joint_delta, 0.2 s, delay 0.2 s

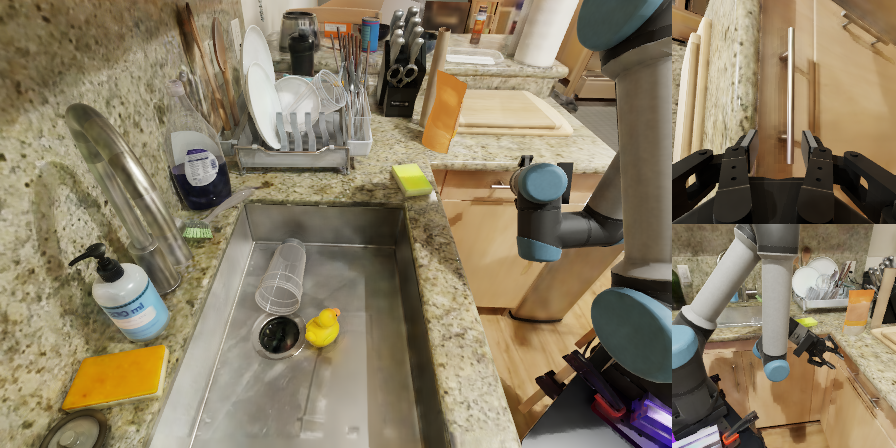R joints -208 -48 142 -237 -117 95, 449 -212 136, 42 -73 -53, -47 33 -82, 39. Camera 127 604 638, 61 -42 -67, -55 -83 1

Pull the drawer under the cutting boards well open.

R469758368170519466485
